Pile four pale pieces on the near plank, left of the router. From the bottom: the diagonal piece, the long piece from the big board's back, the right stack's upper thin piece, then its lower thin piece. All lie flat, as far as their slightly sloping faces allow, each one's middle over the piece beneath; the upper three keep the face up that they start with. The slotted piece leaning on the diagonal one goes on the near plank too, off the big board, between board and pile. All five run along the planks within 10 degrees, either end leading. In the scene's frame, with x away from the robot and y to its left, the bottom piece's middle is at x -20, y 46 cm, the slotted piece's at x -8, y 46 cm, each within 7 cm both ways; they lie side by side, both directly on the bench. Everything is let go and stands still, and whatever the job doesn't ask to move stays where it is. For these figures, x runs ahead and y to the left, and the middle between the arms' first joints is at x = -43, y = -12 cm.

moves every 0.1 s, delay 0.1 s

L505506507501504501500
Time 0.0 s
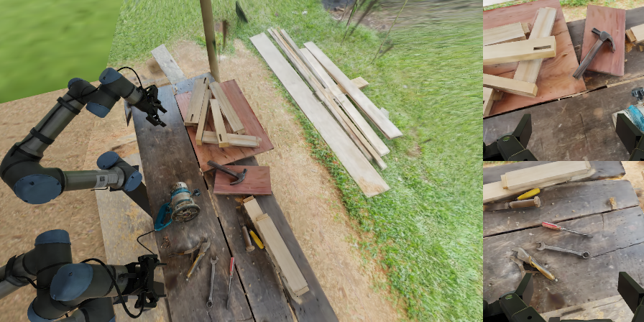C559 R435716262546589506517498401087 L406714440548587506513499401088

L510512514501508502500
L520523527503515504500
L526530535503519505500
L532536543504524506500
L534538546504526506500
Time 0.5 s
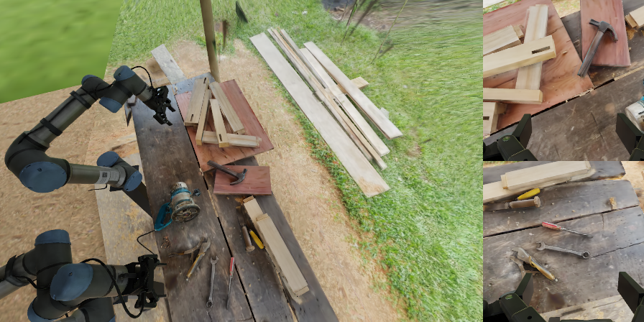C559 R435716262546589506517498401087 L413723450544590500494503400088

L535539548505527506500
L535539548505527506500
L535539548505527506500
L535539548505527507500
L535540549505526507500
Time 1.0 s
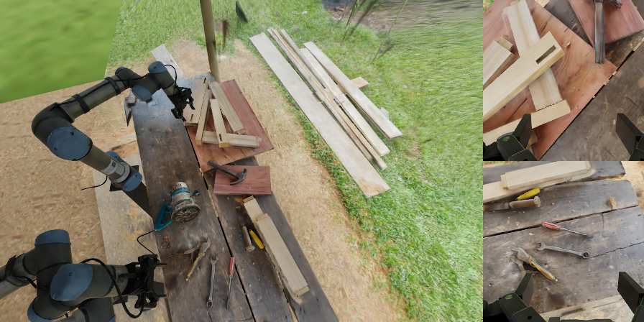C559 R435716262546589506517498401087 L429741471533594490452507412088

L535540549505526507500
L535540549505526506500
L535540548505527506500
L534541547504526506500
L534541547504524506500
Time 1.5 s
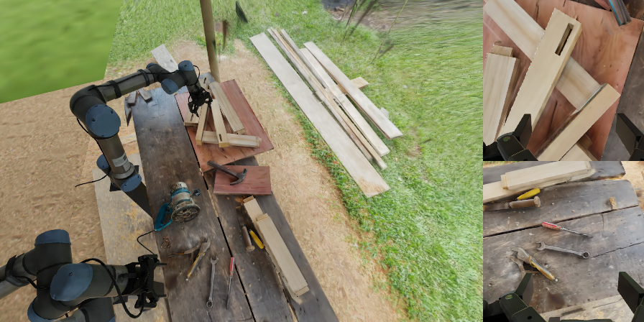C559 R435716262546589506517498401087 L445759493518598487420506440088

L533544545504523506500
L531547543505524506500
L524548534504521505500
L518546526503517504500
L510538514501509502500
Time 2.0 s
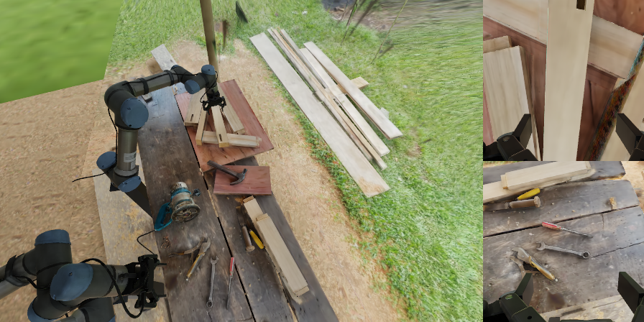C559 R435716262546589506517498401087 L458780512504599489404501472088

L506531507500504501500
L501517501
L500509500
hold
hold
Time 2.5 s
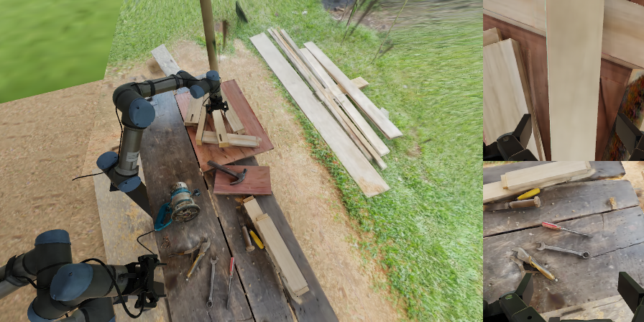C559 R435716262546589506517498401087 L460790514502599489402500478088

hold
L500505500501499500500
L499510499
L499513498
L500513499
L500513499
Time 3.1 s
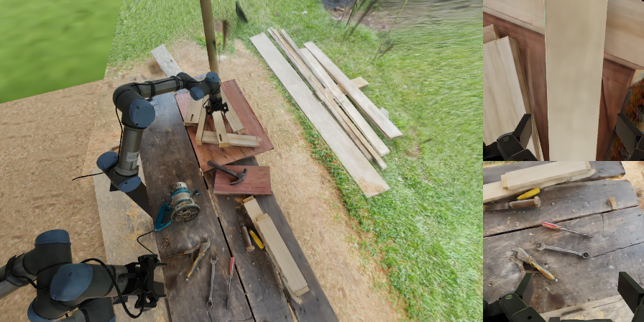C559 R435716262546589506517498401087 L460793514503599490403500477088

L500514500
L500513499
L500514500
L499513499
L500513500
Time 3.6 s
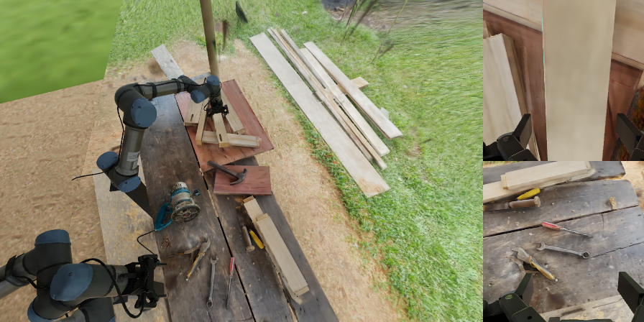C559 R435716262546589506517498401087 L460798514503599490403500477088

L500511500
L500510500
L499505499500500500460
L499501499500500500460
L499500500500500500460
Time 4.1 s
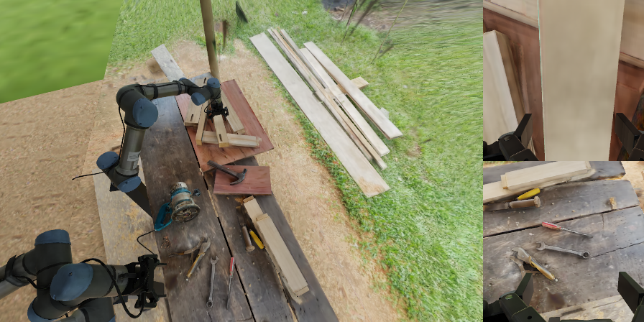C559 R435716262546589506517498401087 L460802514503599490403500477077

L500499500500500500460
L500499500500500500460
L500499500500500500460
L500489500500500500460
L500479500
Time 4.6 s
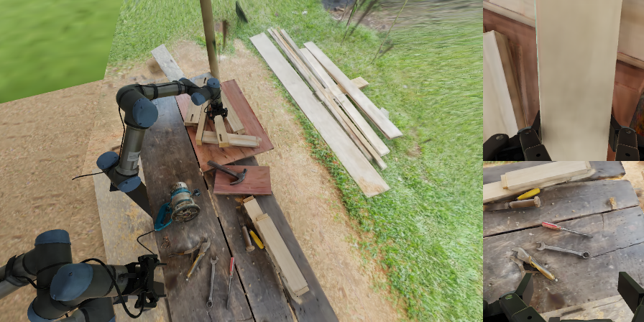C559 R435716262546589506517498401087 L460802514502599490403500477062

L501460501503500499490
L501448502506500499490
L492437499509499498490
L483434496510499498490
L460452488507498499490
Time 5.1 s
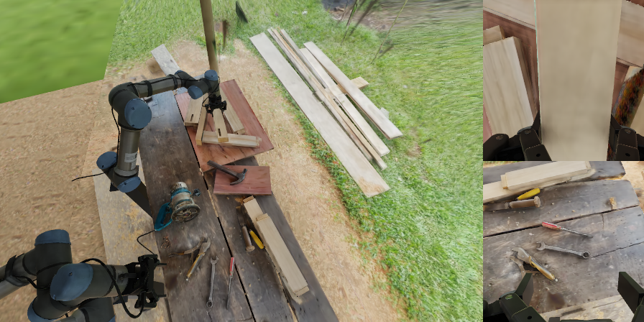C559 R435716262546589506517498401087 L458783514504600497403503477062

L443471484503497500490
L430490479500496500490
L430494479501495499490
L430498479501496499490
L430499479500496500490
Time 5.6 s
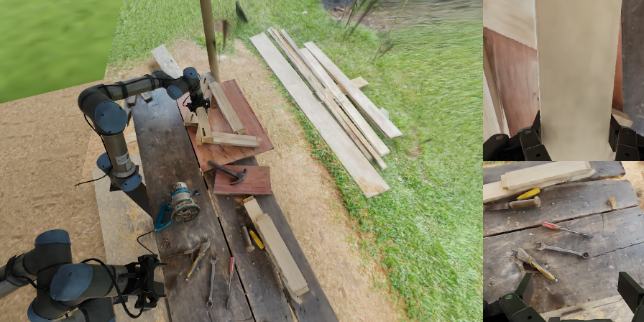C559 R435716262546589506517498401087 L431773505504600501404504472062

L430502480500496500490
L431506479500496500490
L434519481501496500490
L439530482501496500490
L459550488500497500490
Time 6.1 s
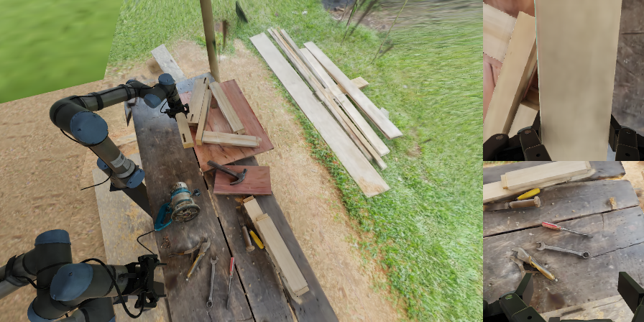C559 R435716262546589506517498401087 L400777496504600502406504466062

L477562494
L495569499
L497569499
L500555500
L500543500
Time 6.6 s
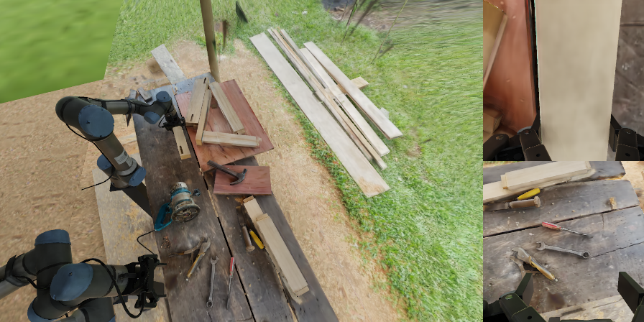C559 R435716262546589506517498401087 L391805494504600502407504464062

L501524501
L500516500
L500510500
L500510500
L500506500
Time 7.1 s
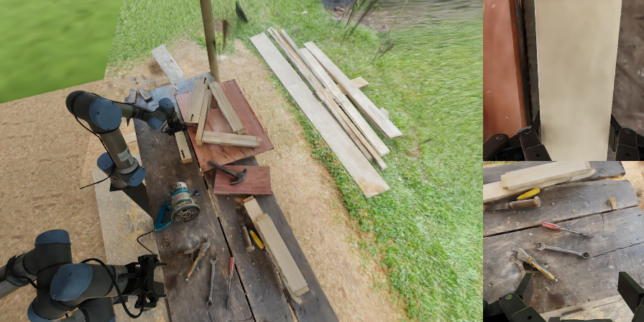C559 R435716262546589506517498401087 L392815494504600502407504464062

L500503500
hold
hold
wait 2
L500500500500500500525
L500499500500500500525
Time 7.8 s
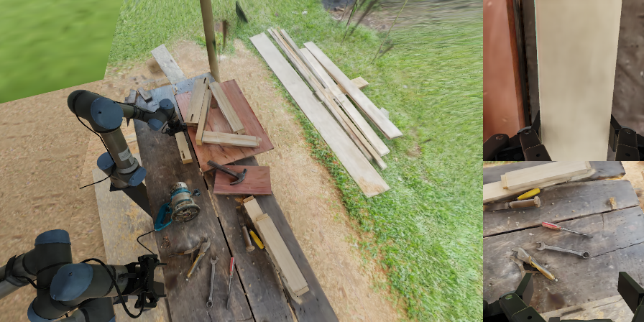C559 R435716262546589506517498401087 L392816494504600502407504464062

L500489499500500500525
L500479497500500500518
L500462498501496500505
L500453498500492500500
L507440499500484500500
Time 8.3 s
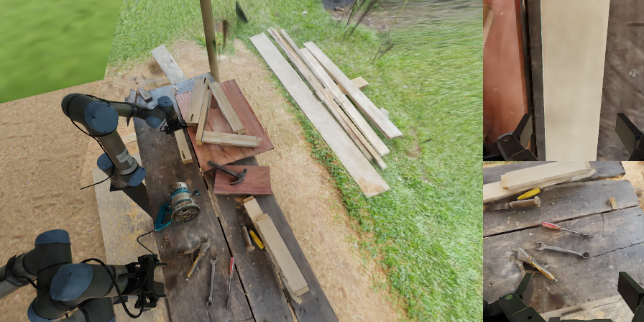C559 R435716262546589506517498401087 L391808493504600502408504462087

L515435498499478500500
L537444496500474501500
L552458494499474501500
L568478491499477501500
L570489491499479501500
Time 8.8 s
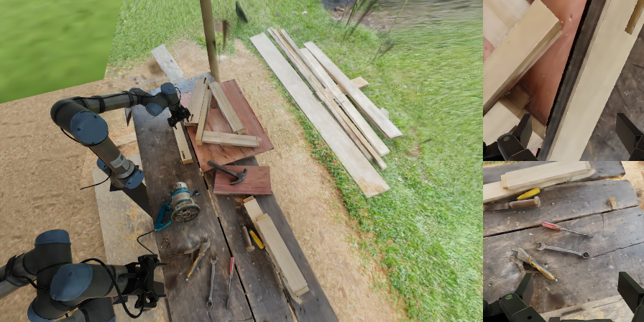C559 R435716262546589506517498401087 L405784491503600502427503432087

L573499490500481501500
L572500490500481501500
L573501490499480500500
L573501490499480501500
L573502490499480501500
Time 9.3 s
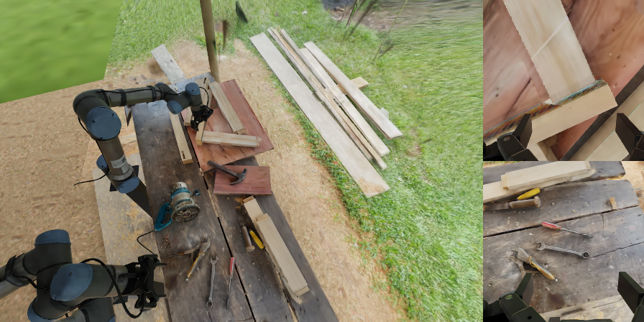C559 R435716262546589506517498401087 L439783487501600502451502413087

L573502490499481501500
L571509490499481500500
L571514490499480500500
L557530491499483501500
L545539494500487501500
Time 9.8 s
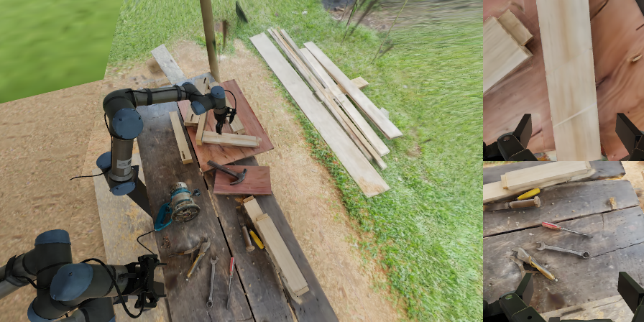C559 R435716262546589506517498401087 L471786482500600500480500402087

L522541496500494501500
L511532499
L501517500
L500508500
hold
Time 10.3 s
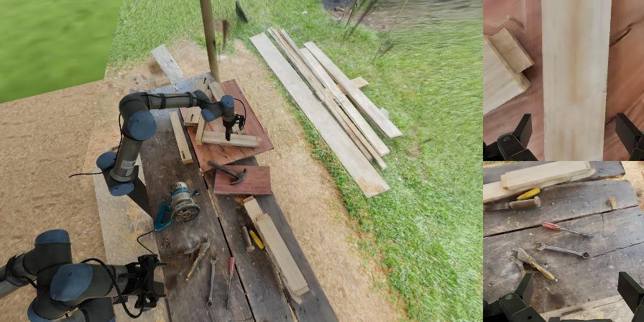C559 R435716262546589506517498401087 L480800481500600500489500401087

hold
L500506497
L501511496499501500500
L502515496
L502514498
L500514500
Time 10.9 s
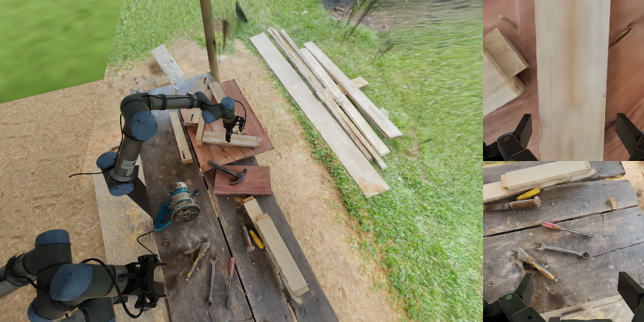C559 R435716262546589506517498401087 L480803480500600499488499401087

L500514500
L500515500
L500515500
L500513500
L500510500
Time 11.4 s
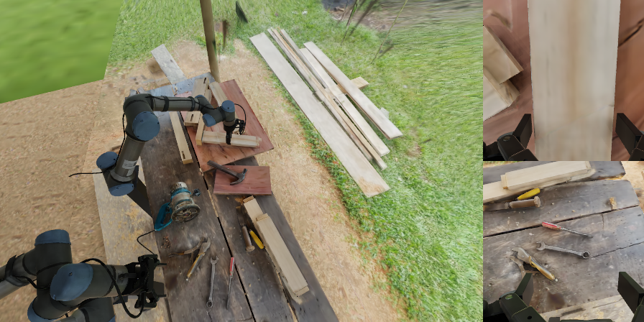C559 R435716262546589506517498401087 L480810480500600499488499401087

L500505500500500500460
L500502500500500500460
L500500500500500500460
L500500500500500500460
L500500500500500500460
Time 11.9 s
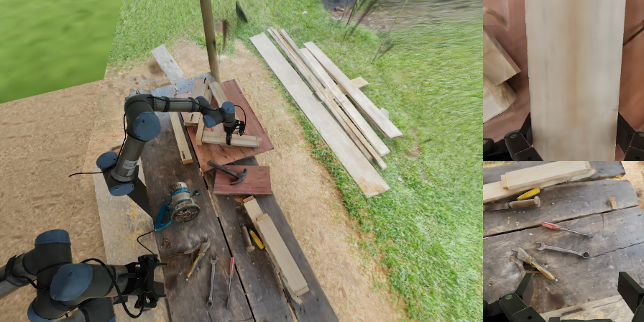C559 R435716262546589506517498401087 L480812480500600500488499401079

L500500500500500500460
L503491499
L506482499
L506462500
L504446501
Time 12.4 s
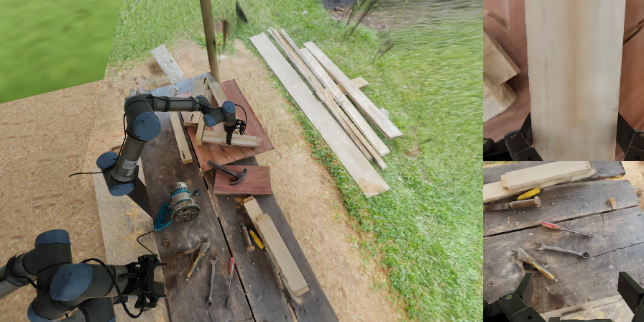C559 R435716262546589506517498401087 L481809480499600499488499401079

L501431501501503499490
L500425501501505499490
L477435502501513499490
L454449502500519499490
L432473503500522499490
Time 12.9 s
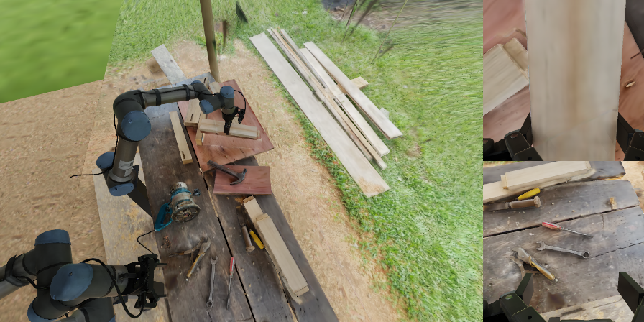C559 R435716262546589506517498401087 L477782480499600499478499403079

L429485503500519499490
L425496503500518499490
L425495503500518500490
L425496503500518500490
L426496504501518500490
